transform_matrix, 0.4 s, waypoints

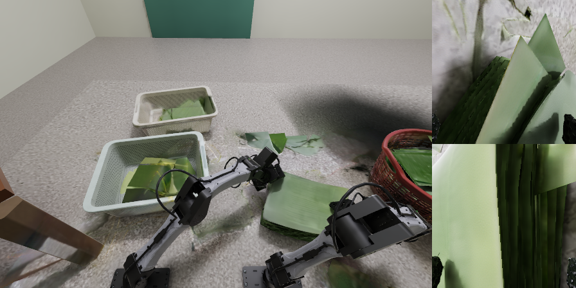R 198 -527 90, 67 28 -69, -36 -69 -63, 94. L 357 -302 76, 20 -60 -77, 15 -76 63, 94. Camera -120 -42 820, 69 0 -72, -1 -100 -1
right matrix: 0.644 -0.361 0.674 0.198 -0.673 -0.687 0.275 -0.527 0.364 -0.631 -0.685 0.090; gripper: 0.094
left matrix: 0.968 0.148 0.204 0.357 0.243 -0.763 -0.600 -0.302 0.067 0.630 -0.774 0.076; gripper: 0.094

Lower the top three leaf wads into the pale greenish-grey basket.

right matrix: 0.666 -0.369 0.648 0.202 -0.645 -0.722 0.251 -0.529 0.376 -0.585 -0.719 0.086
left matrix: 0.976 0.159 0.148 0.344 0.216 -0.775 -0.594 -0.305 0.020 0.612 -0.791 0.067
